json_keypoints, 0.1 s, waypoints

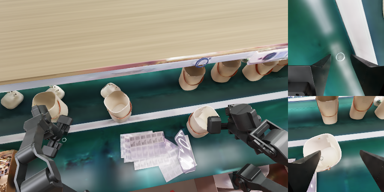R 236 -260 183, 64 -7 -76, -11 -99 0, 85. L 311 456 12, 2 7 -100, 91 -41 -1, 42. Camera 55 101 822, 46 -8 -88, -17 -99 0
{"right": {"points": [159.4, -250.6, 274.9, 242.3, -207.2, 183.3, 230.5, -311.9, 183.4]}, "left": {"points": [308.4, 447.7, 131.4, 339.1, 443.5, 11.4, 282.7, 468.6, 12.0]}}

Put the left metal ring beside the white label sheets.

{"right": {"points": [160.2, -251.5, 275.1, 242.7, -206.8, 183.5, 231.1, -312.1, 182.9]}, "left": {"points": [311.1, 446.9, 133.6, 327.3, 449.4, 13.7, 298.2, 462.4, 14.3]}}
